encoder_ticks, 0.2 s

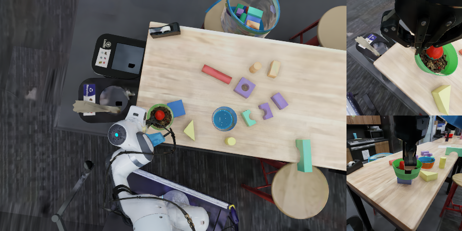R joints 23 -24 21 -150 -11 131 1, 335 247 137, 22 -16 -96, 72 -64 27, 2. Camera 312 121 1412, 7 3 -100, 33 -94 0
2311,1774,2283,339,1917,3537,2056,2

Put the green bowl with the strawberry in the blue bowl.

2328,1768,2269,356,1947,3500,2018,0
